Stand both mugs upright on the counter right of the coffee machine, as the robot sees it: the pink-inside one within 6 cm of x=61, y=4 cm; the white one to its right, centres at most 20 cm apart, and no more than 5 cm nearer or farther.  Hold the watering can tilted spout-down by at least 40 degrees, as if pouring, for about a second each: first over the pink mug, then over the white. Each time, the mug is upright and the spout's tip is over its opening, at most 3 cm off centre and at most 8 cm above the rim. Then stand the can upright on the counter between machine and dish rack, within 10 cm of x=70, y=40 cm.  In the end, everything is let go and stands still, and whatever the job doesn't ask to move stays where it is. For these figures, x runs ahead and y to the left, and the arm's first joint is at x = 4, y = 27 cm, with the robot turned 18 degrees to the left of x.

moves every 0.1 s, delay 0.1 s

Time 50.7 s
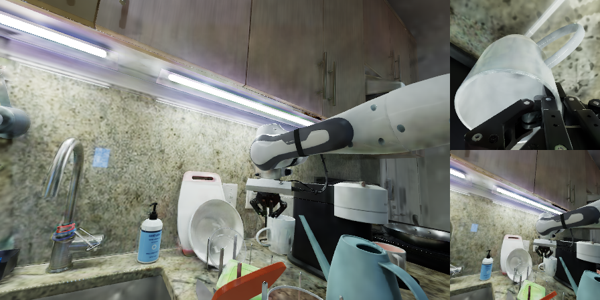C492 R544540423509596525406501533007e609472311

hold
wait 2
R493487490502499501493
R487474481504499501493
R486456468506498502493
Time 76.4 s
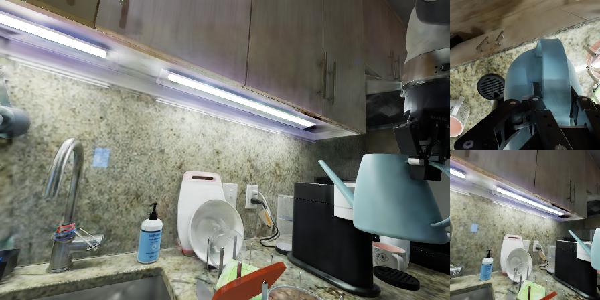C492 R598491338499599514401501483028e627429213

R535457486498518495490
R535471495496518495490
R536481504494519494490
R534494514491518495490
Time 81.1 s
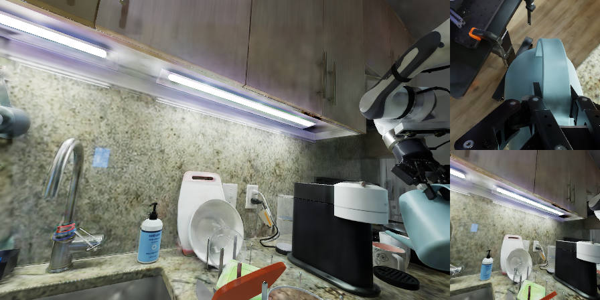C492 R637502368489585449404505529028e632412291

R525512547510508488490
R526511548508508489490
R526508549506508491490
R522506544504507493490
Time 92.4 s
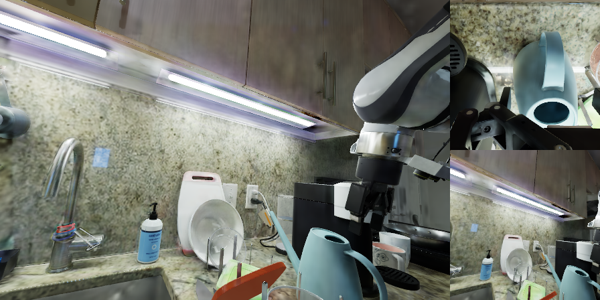C492 R582526359490598517413500451088e613428236

R498498501
R499499502
R499500502
R500500502
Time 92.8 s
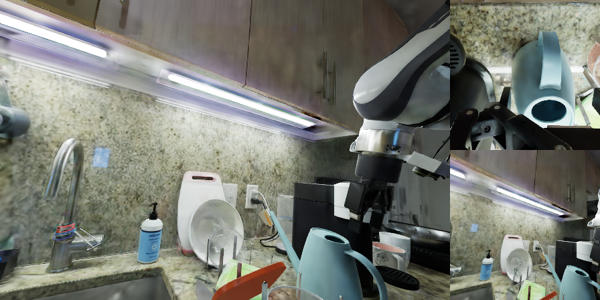C492 R581525359490598517413500451088e613428236

R501500502
R501500502
R501500502
hold
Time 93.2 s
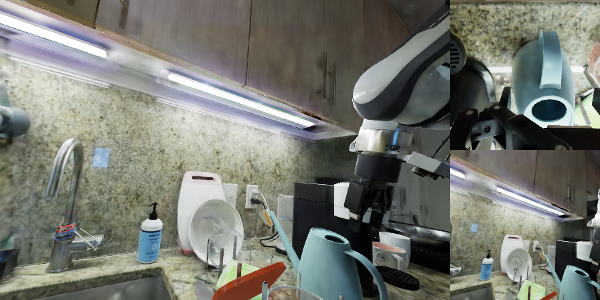C492 R581525359491598517413500451088e613428235

hold
hold
hold
hold
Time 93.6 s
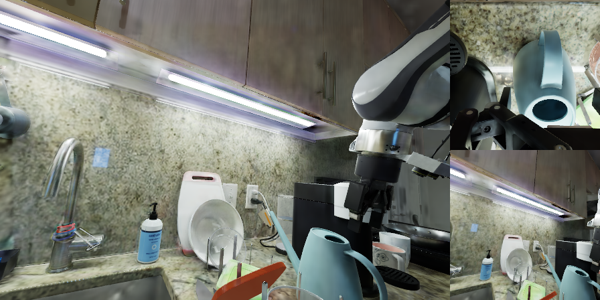C492 R581525359491598518413501451088e612429235

hold
hold
hold
hold
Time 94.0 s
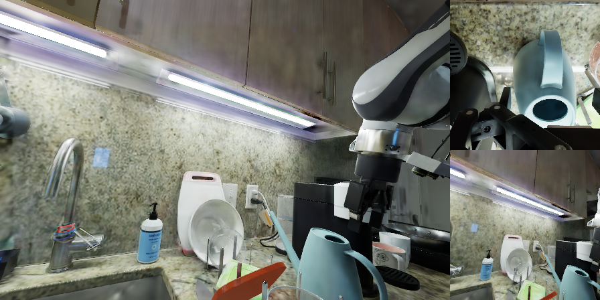C492 R581525359491598518413501451088e612429235

hold
hold
hold
hold
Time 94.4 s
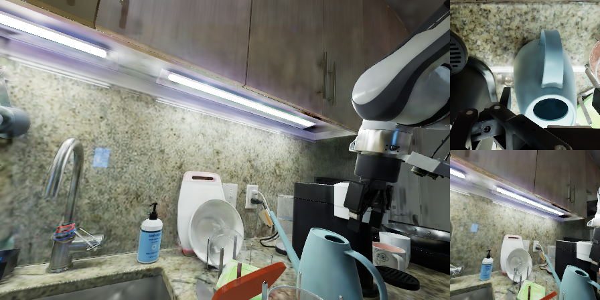C492 R581525359491598518413501452088e612429235

hold
hold
hold
hold
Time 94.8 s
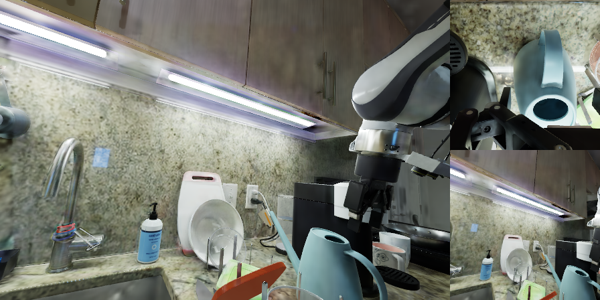C492 R581525359491598518413501451088e612429235

done
